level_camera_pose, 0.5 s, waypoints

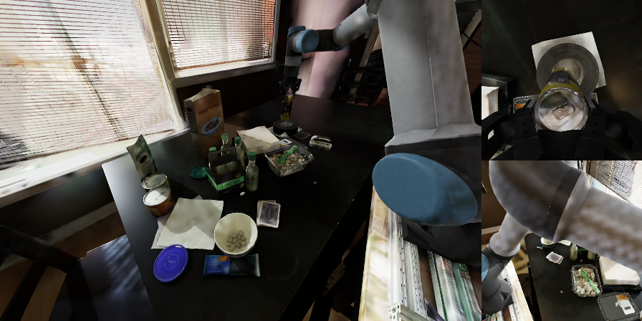R 257 251 920, 0 100 -1, 90 0 44, 50. Camera 463, -2 59 80, 100 4 0
R564563480500600499590500544050

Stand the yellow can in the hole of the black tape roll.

R567579483500600499590500544009
